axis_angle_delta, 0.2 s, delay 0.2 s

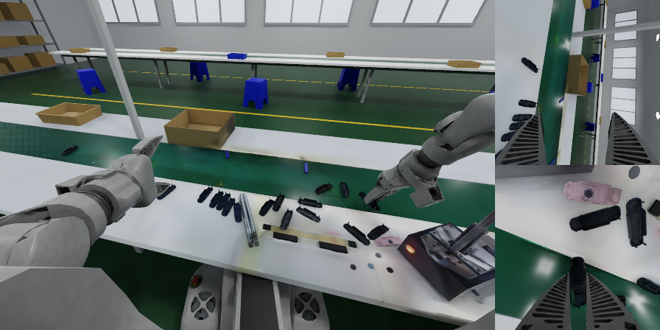R 268 -413 59, 33 9 -94, -24 97 1, 26. L 186 251 277, 94 0 -33, 33 3 94, 119. Base. Camera -236 26 577, 81 1 -59, 1 -100 0

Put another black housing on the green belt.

right position: 2.7 -2.6 -0.2; rotation: -0.08 0.03 -1.00 8.5; gripper: 2.1
left position: 0.0 0.0 0.0
base: 0.0 0.0 0.0
